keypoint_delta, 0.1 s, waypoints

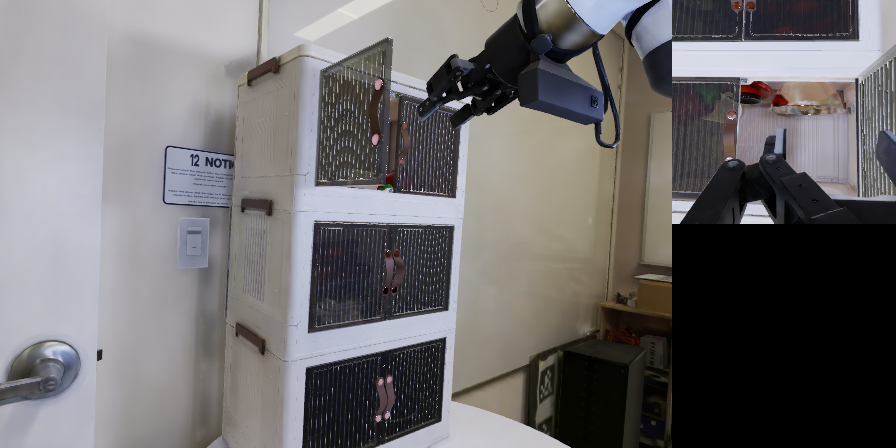R 144 -143 612, -47 43 77, -85 0 -53, 66. Camera 540, 0 3 100, 100 -5 0

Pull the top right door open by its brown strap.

R517500578512500503500500505
